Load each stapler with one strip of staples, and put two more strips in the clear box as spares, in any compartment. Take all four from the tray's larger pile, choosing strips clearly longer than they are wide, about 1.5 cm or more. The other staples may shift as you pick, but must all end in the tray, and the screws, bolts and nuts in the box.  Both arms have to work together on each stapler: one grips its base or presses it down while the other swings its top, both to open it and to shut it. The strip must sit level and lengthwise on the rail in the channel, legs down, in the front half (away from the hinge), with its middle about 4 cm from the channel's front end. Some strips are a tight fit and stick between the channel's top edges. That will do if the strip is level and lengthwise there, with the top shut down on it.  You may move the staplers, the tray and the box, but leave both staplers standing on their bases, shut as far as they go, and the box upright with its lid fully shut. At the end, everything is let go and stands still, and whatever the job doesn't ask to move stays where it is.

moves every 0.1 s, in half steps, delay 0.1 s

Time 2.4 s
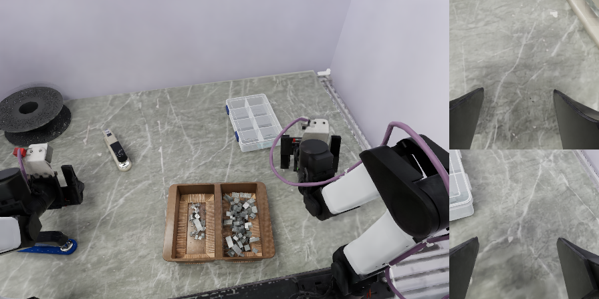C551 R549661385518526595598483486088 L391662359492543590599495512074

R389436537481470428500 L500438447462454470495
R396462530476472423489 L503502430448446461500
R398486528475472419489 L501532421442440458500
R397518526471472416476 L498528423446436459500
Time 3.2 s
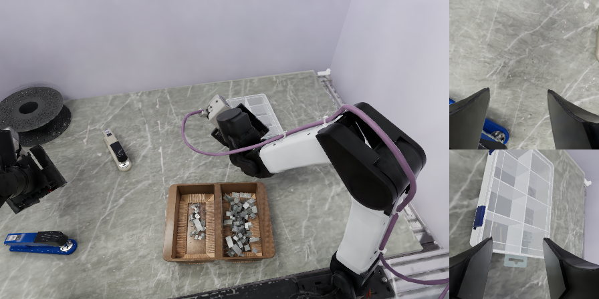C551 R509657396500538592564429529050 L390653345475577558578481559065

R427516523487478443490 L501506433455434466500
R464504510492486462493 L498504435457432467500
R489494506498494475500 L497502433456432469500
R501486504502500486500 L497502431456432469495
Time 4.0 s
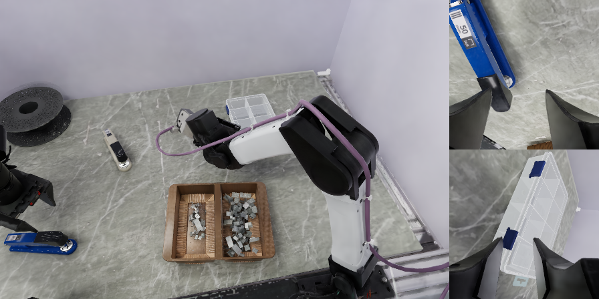C551 R498662399500546589537418543035 L389658327485599507528498596061

R495486505 L509490483489480490500
R498496502 L507488493495488495500
L504488499498492498500
R502506498 L502488500500494498500
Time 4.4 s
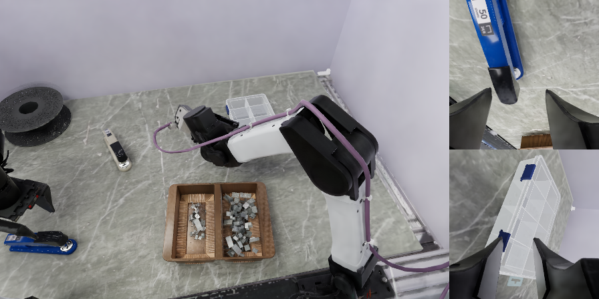C551 R497659400501544590537417541035 L390658323490599499519503598061

R500506498 L502490502
L500490502
L500494502
hold
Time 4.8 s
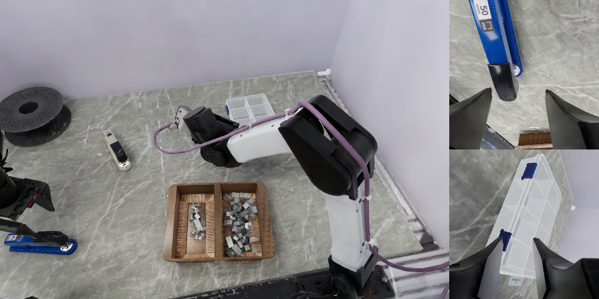C551 R498660400501545590537417541035 L391657324491600499517503598061

hold
hold
hold
R504516503500496502500 L500512488500492500495
R505530505 L500524476500484500495
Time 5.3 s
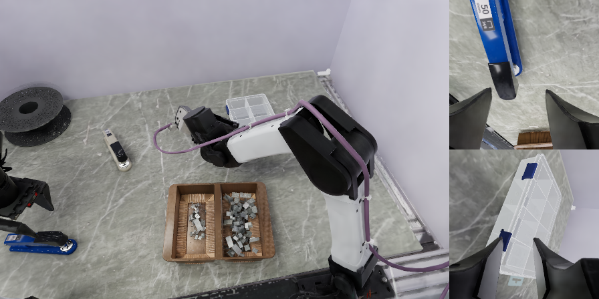C551 R498660399501545590537417541035 L391657324491600499516503599060

R511550510500492502500 L502546466500478500490
R516568515500490502500 L502562460500476500493
R520556515500490502500 L502568478504484503489
R525534518501494504500 L499570496506490503493
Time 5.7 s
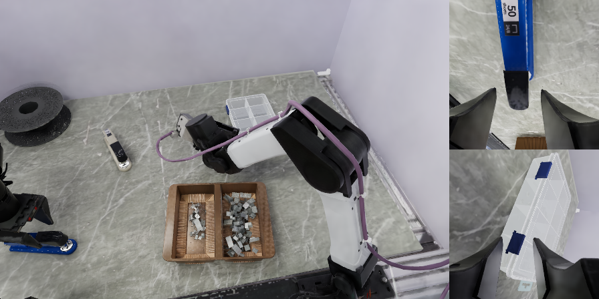C551 R498667399500546589534416543035 L391663317493600494507506600050

R523506520505496507500 L496550510507496505489
R523498518505496509500 L494532511507498505493
R518498513503496507500 L494520509506500503488
R515498508501496506500 L498516502502500502488
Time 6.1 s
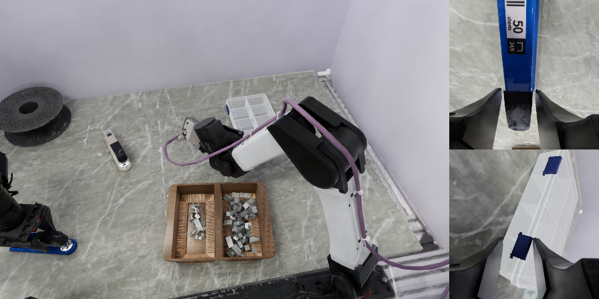C551 R501670401499545589534416543035 L391668317492600497504503600038

R513498506 L501516496500502500488
R512498504 L503516494498502500488
R512498504 L501514494498502500488
R512498502 L501514494498502500494
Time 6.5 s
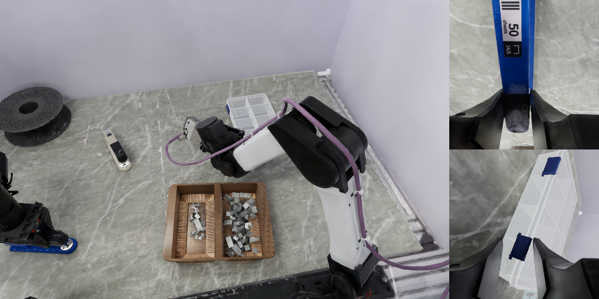C551 R501670402498545589534416543035 L391669318491600498503502600027

R512498502 L501514494498502502494
R510482500 L501514494498502502494
R506464499 L501514494498502500504
R504446499 L501512494
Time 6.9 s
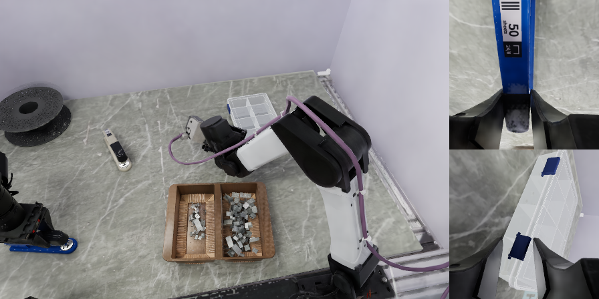C551 R503670402496545589535417544035 L391669318491600498503502600027

R496430497 L501512494
R496418501501504508500 L518512491498504498500
R499410506502508514500 L534512489497508493500
R510402514498514526494 L559512483496512487500
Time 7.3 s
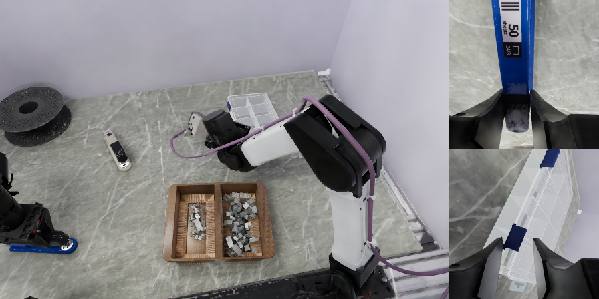C551 R505664401496548588534418546035 L391669318491600498503502600027

R522398516494518536494 L583510477495516483500
R539394521490526549500 L598510471491518478500
R551396521484530558500 L605510466490518474500
R560404518481532566500 L605510462488516472500
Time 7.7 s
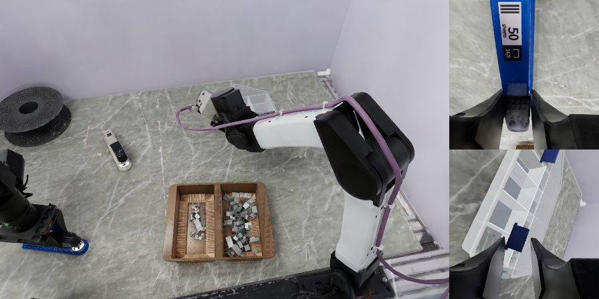C551 R510652403496551586550427546029 L399670318495600500512500599027

R565414515477532567500 L606510458486516471500
R567428511475530569500 L606508458486514471500
R567438509475528569500 L606506457486514473500
R563450508475526567500 L588504460485512477500
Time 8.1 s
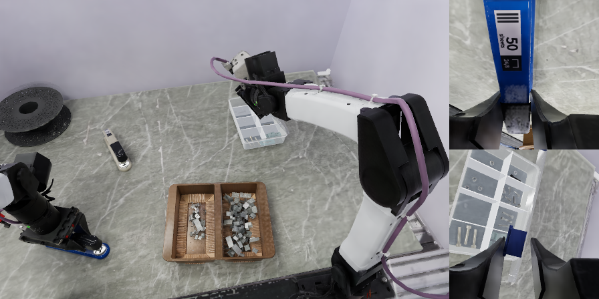C551 R523641408495558582578451540029 L414671317506600499521499598027

R558456507477524565500 L573502463487510482500
R538462506483518554500 L545500473490504488500
R522466504489512545500 L526500478491502492500
R498470500493504529500 L513500482493500495500
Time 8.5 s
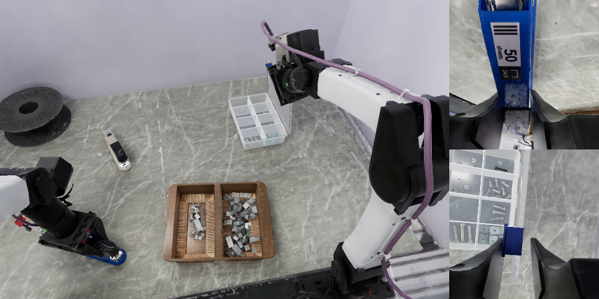C551 R538638410490565575594481529029 L423672314513599496526500597027

R484470499499500520500 L509500483492500497500
R479442503502498511506 L509500481492500497500
R479418507505498507506 L509500481492500497500
R482398509507498505510 L508500485494500497500
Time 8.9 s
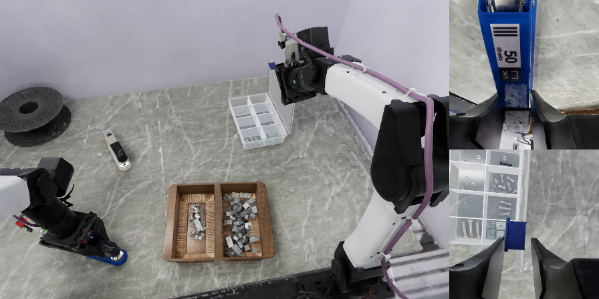C551 R538637409486567573595489529032 L424672314514599496526501597027

R483398507508498503506 L507500485
R484434497502498502505 L502500488
R487464494 L500500490
R489482494 L497500491
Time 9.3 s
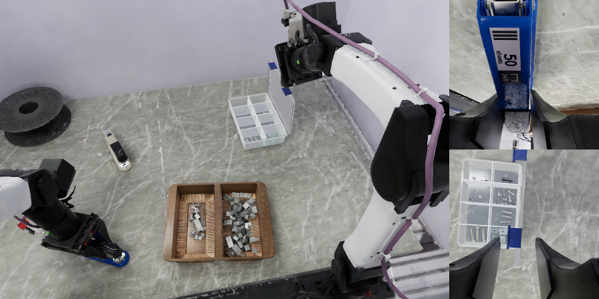C551 R537624411485564575595489528040 L425672313516599495526501597027

R486486498 L497500491
R486480502 L497498493
R485478506 L496498497
R489480506
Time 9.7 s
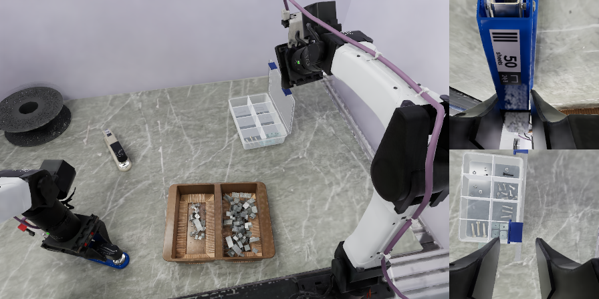C551 R537624410485566574595490529041 L425672312516598493526503597027

R491488505 L497498504
R492498501 L497498506
R494502501 L497498508
R496502501 L497498508
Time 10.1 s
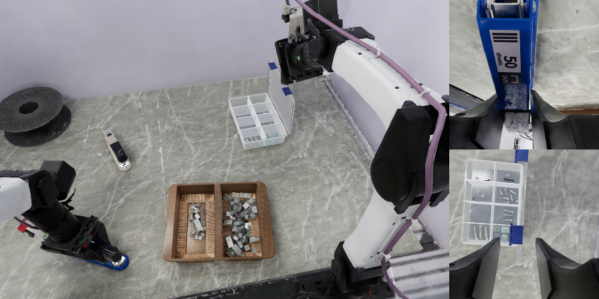C551 R536622410484564575595490529041 L425672311516598492526504597027

L497498508
R502506502 L497498508
R500506502 L499498508
R500506502 L499498508
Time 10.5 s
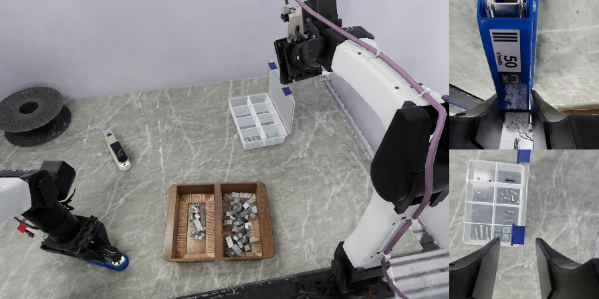C551 R536622410484564575595490529041 L425672311516598492526504597027

R500506502 L499498508
R500504502 L499498508
L499500506
L499500506
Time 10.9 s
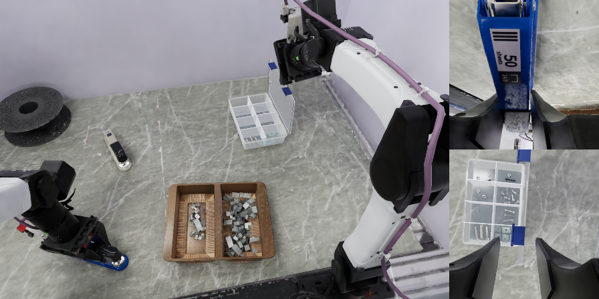C551 R536622410484565575595490529041 L425672311515598492526504597027

L501498506
L501498506
R478506476502494500500 L499498506
R455514452502486502500 L501500504
R419526414501476504505 L501500504
R399524386503470505505 L499498504
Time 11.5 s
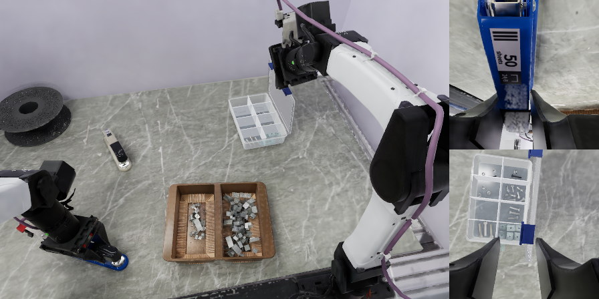C551 R531626407481567572594490533041 L425672311515599492526504597027

R388510376509466510507 L499498504
R386504378512466512500
R387510382510468512506
R389520383508470511500
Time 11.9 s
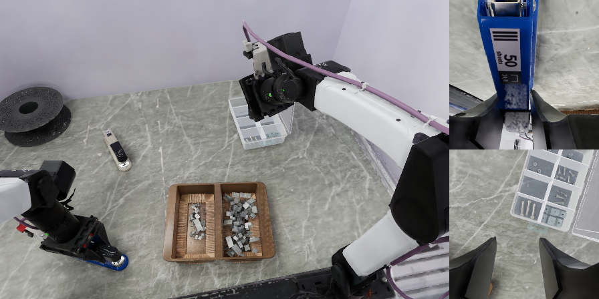C551 R513631386466567566585492552049 L425672311515599492526504597027

R389526385506470511506
R393528385506472511500
R395526388508474511506
R394524392508474511500
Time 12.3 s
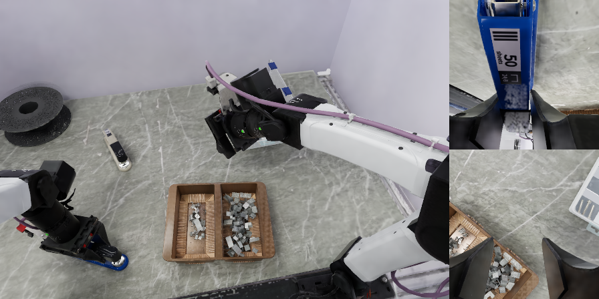C551 R493638365451567556572495569055 L425672311515599492526504597027

R394524392508474513500
R393524396508476513500
R391532395506476513500
R389544395505476509500
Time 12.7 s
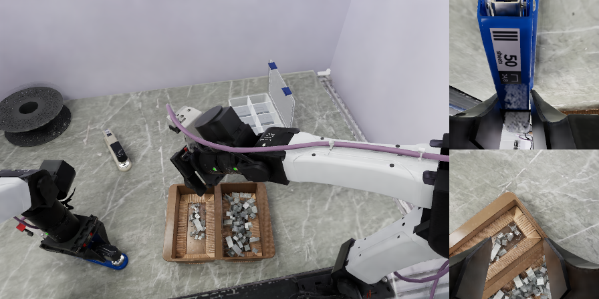C551 R475641344437563546557497582058 L425672312515599493526503597027

R389550395503476509500
R389550395503476509500
R387542397502476511500
R381530398504476515500
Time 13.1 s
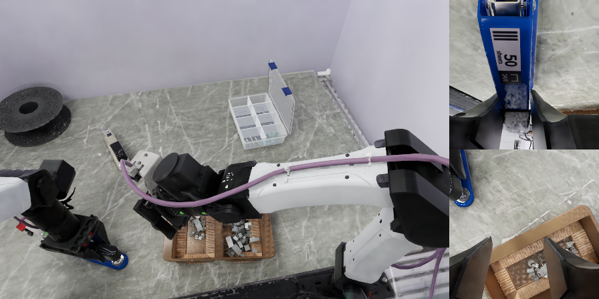C551 R458651324431564532541498591058 L425672312515599493526503597027

R390508419505482519500
R403494438505486521500
R437482474503496517500
R462476498504502515500
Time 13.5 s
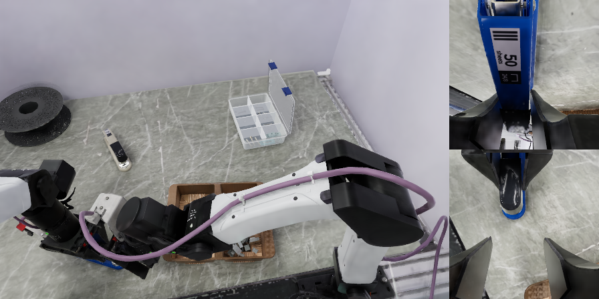C551 R444658308425563522527499596058 L425672312515599493526503597027

R480476511502504512500
R488480512502506511500
R490484513503504509500
R492484513503504507500
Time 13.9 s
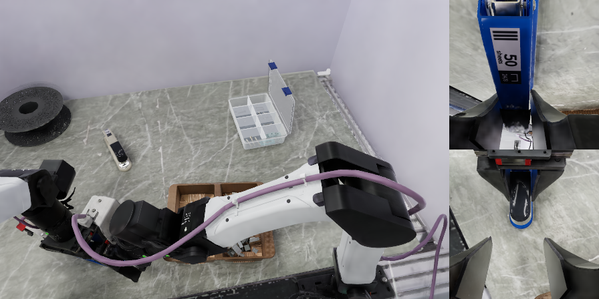C551 R441657307424561522527499596058 L425672312515599493526503597027

R494486511503504507500
R496490510503504505500
R497492506
R499494504
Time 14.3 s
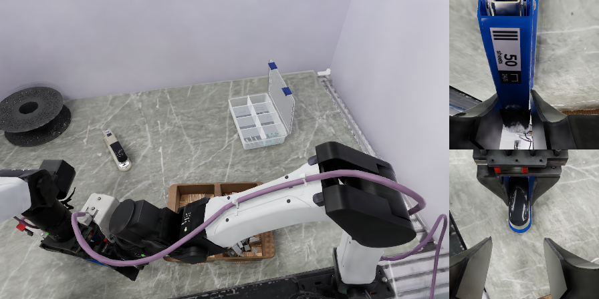C551 R440656308422559523528499596058 L425672312515599493526503597027

hold
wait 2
R494516499
R488532502
R475560504
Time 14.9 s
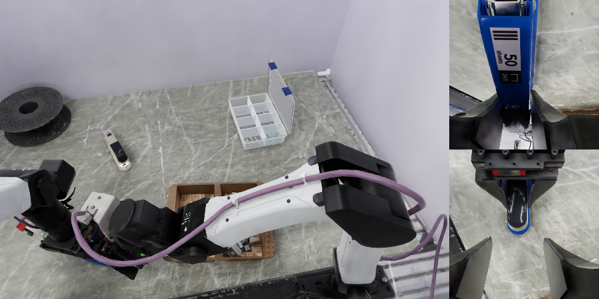C551 R439655308421557524529499596058 L425672312515599493526503597027

R468590507
R466600507
R466590509
R462566510
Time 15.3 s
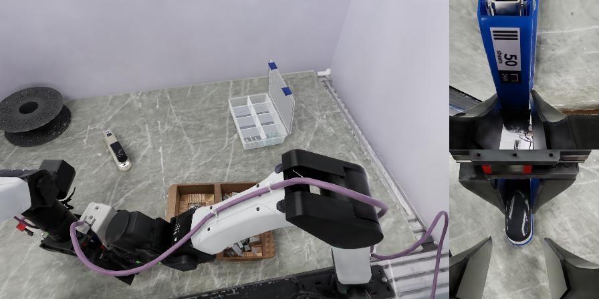C551 R436667309423559524529498596058 L425672312515599493526503597027

R457548513
R464526512499498506500
R478516511
R489508506
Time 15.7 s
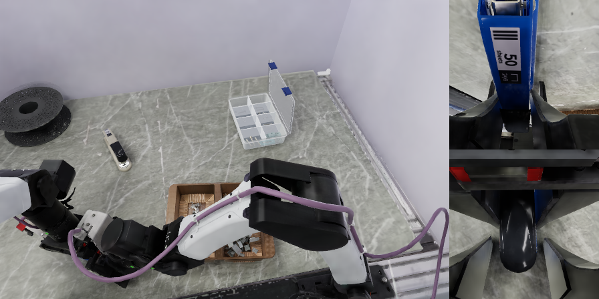C551 R431674310423558525529498596058 L425672312515599493526503597027

R496512501
R498514500498496498494
R498514500498496498494
R500514502498496498488
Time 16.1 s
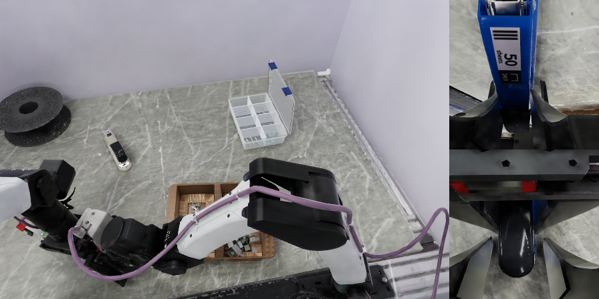C551 R430674310422557525529499596055 L425672312515599493526503597027

R500510502500498498488
R502508500500498498488
R503508496501498496488
R505508497501500496488
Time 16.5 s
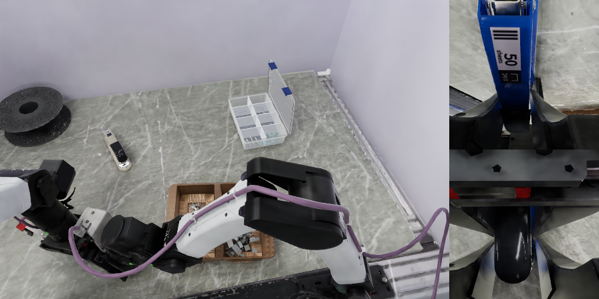C551 R430674311421557524529499596039 L425672312515599493526503597027

R505508497501500496488
R505508497501500496494
R505508497499500496494
R505508497499500496494
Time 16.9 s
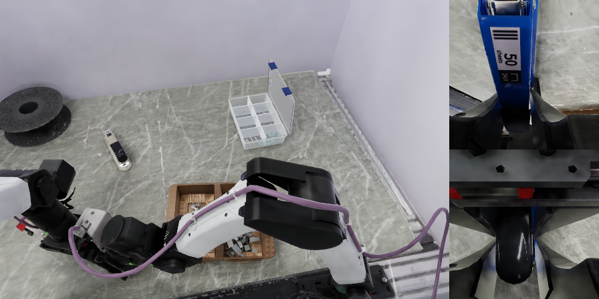C551 R430674311421557524528499596038 L425672312515599493526503597027

R504506499500500498504
R505506497
R504508499
R504506501
R506506501
R506506501
R504506501
R504506501
R504506501
R504506501
R504506501
R504506501
R504506501 L496482501500500500506
R504506501 L491466503
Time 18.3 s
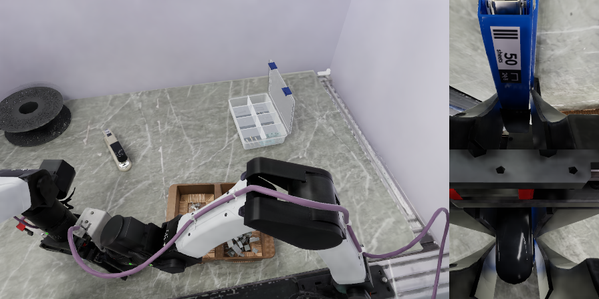C551 R430674311421557524528499596038 L424672312514599493526503596027

R504506501 L479438507
R504506499 L468420507
R507506497 L454414511
R509506497 L443418511
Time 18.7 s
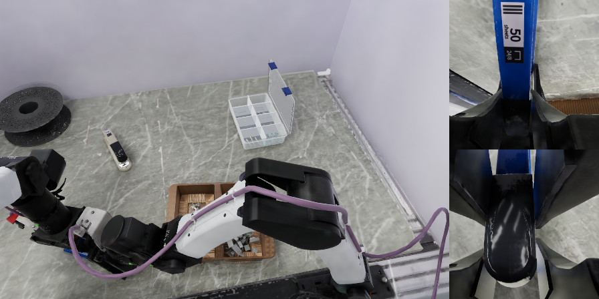C551 R429674312421556525529499596038 L422664313515599492526504597027

R509506495497498495500 L431428511
R507506495499498496500 L425438514
R507506497499498494500 L417456515496506501500
R507506497499498494500 L413470514494508501500
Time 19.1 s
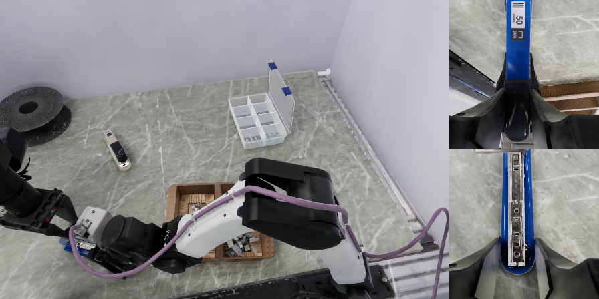C551 R429674312421556525530499595038 L412651317516599495523501597027

R507506497 L406488515495508503500
R507506497 L404500517497510504500
R507506497 L404518519497510504500
R507506497 L402532518497510506500
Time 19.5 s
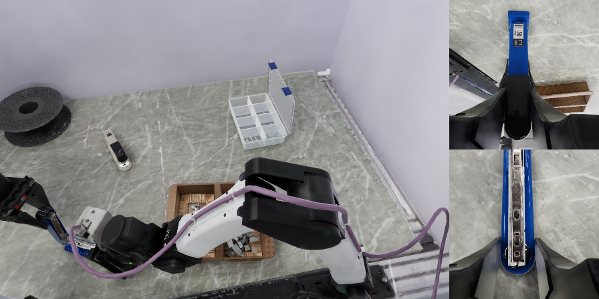C551 R429674312421556525530499596038 L399648320519598495522501598027

R507504497 L408552517497510508500
R505502497 L414568516498512510500
R505502497 L435562512498512510500
R504502499 L456552507498512512500
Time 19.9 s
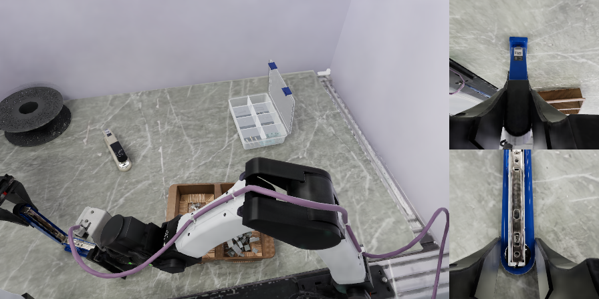C551 R429674312421556525529498596038 L388651323521598495521500598027

R505502497 L473540502496510512500
R504502499 L482532499496510510500
R504502499 L484532497496510510500
R504502499 L484532497494508509500
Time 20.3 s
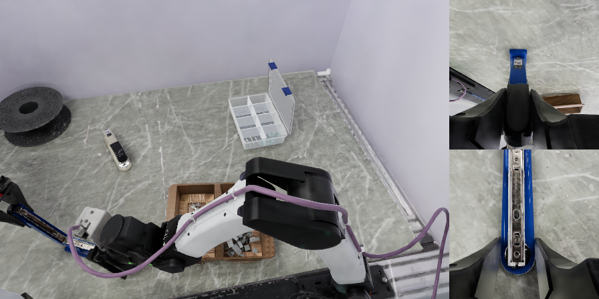C551 R429674312421557525529498596038 L385653324520598496522500597027

R502502498 L488530498495508507500
L495522495495504503500
L503514492494504499500
L510508489494502497500
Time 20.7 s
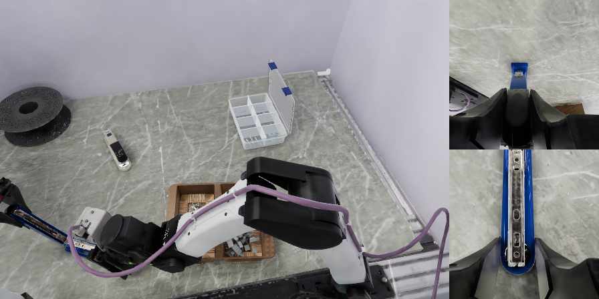C551 R430674311422558524529499596038 L382656325514599496525501597027

L514504488495502495500
L514502488495500493500
L516498488495500493500
L516496488493500493500
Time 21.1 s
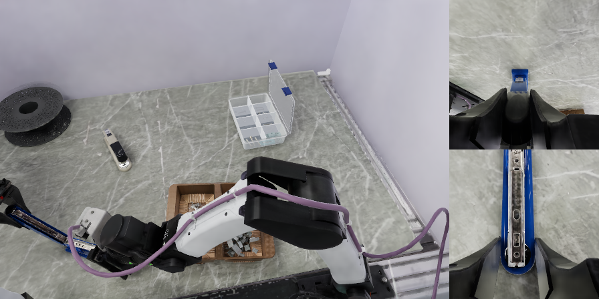C551 R430674311422558524529499596038 L380657325512599496526501597027

L518496489493500493500
L516496488493500493500
L516496488493500491500
L516496488495498491500
L516496488495498491500
